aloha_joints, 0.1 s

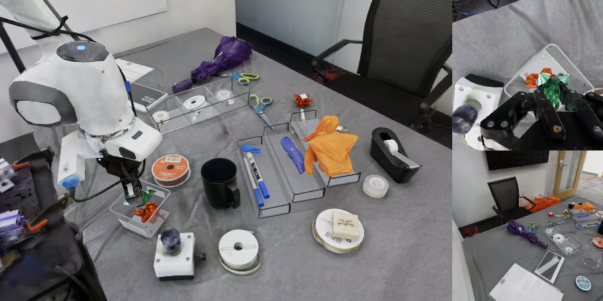R joints -29 14 -8 -151 4 165 -25, 338 -258 77, 0 0 -100, 28 96 -1, 27. Camera 273 -745 601, 39 64 -66, 82 -57 -6
[-0.501, 0.237, -0.132, -2.632, 0.078, 2.881, -0.439, 0.31]

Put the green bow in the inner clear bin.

[-0.513, 0.287, -0.113, -2.610, 0.101, 2.908, -0.456, 0.00]
